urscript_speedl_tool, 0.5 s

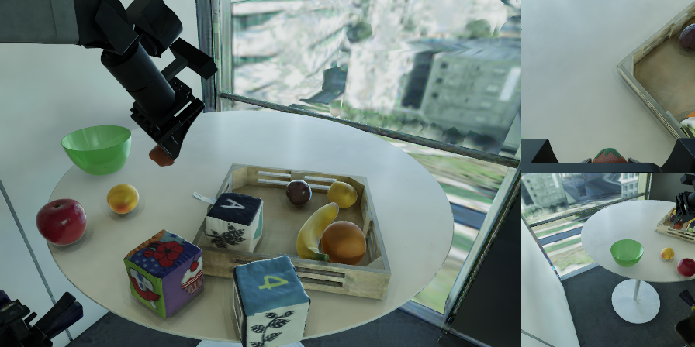R -166 257 529, 26 81 52, 68 22 -70, 39. Camera 402, 1 50 87, 100 -3 0

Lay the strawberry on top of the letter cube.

speedl(in_tool([0.051, 0.135, -0.013, -0.20, 0.12, 0.30]), a=5)
rq_move(170)
